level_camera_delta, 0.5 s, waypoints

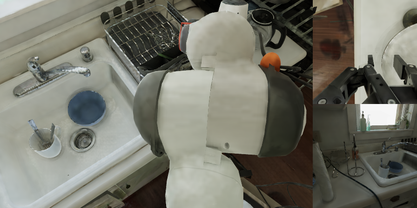R 240 766 457, 6 96 -26, -56 25 79, 34. Camera 816, 0 89 46, 100 0 0

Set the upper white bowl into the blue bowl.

R502512506499500500499
